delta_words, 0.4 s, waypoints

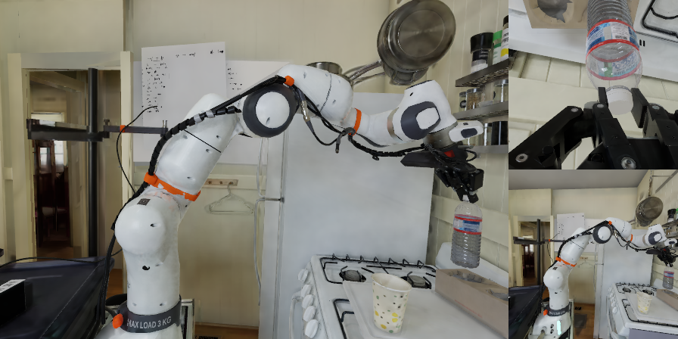R 602 103 743, 50 87 4, -10 1 100, 27. Camera 476, 0 7 100, 100 -4 0

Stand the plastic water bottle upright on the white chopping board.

R left 45 up 2 near 15 tipaway 0 close 27
